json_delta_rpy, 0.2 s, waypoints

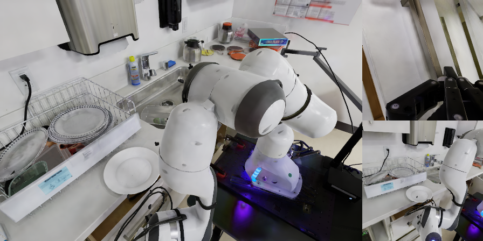R 277 413 -118, 65 -35 -68, -59 32 -74, 0. Camera -15 604 686, 45 -62 -64, -81 -59 0

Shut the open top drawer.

{"arm": {"position": {"x": 48.7, "y": 6.6, "z": -8.0}, "rotation": {"roll": -3.2, "pitch": -6.0, "yaw": 1.3}}}
